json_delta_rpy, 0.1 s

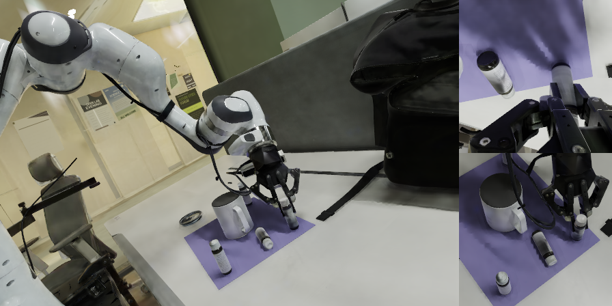R 556 -171 47, -33 -49 -81, 83 -55 0, 22. Camera 174 -697 364, 48 85 -20, 76 -52 -38

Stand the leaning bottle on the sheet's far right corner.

{"arm": {"position": {"x": 0.3, "y": 0.3, "z": -0.2}, "rotation": {"roll": 0.1, "pitch": 0.1, "yaw": 0.0}, "grip": 0.47}}
